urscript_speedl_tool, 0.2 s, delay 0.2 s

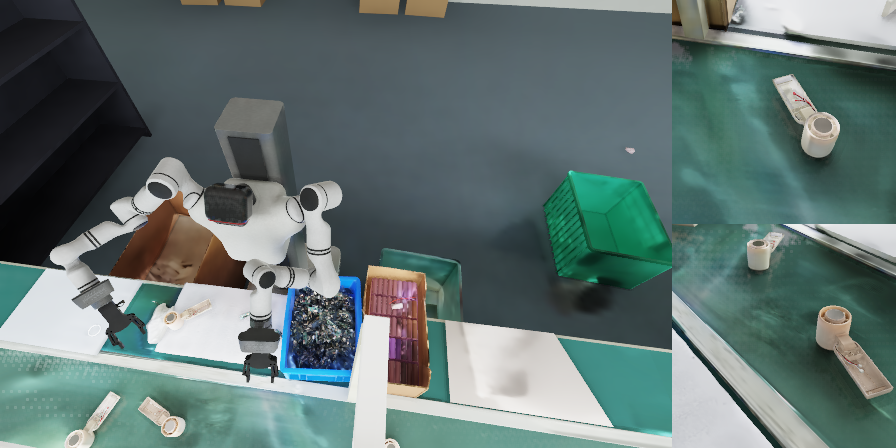R -672 1051 305, 46 70 -54, -73 -4 -68, 62. L -217 987 175, -8 80 -60, -100 -9 1, 62. Camera 1197, 0 81 59, 100 0 0

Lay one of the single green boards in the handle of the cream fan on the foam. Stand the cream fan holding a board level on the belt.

speedl(in_tool([-0.056, -0.112, -0.069, 0.75, -0.21, -0.76]), a=5) # right
rq_move(0) # right
speedl(in_tool([-0.241, 0.119, -0.037, 0.20, -0.49, -0.43]), a=5) # left
rq_move(0) # left
